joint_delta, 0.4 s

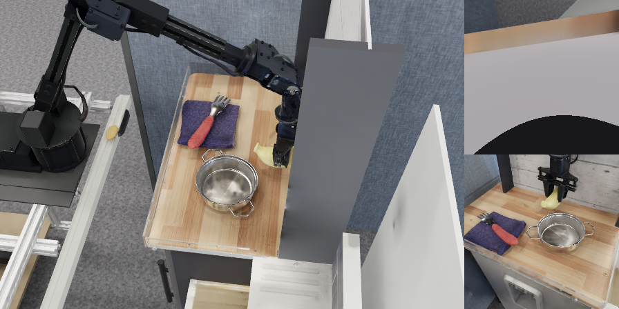R joints 3 29 -2 1 63 11, 384 15 50, -1 1 -100, -13 -99 -1, 26. Camera 372 -522 711, -8 62 -78, 99 13 0

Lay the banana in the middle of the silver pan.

R499493500500497501474
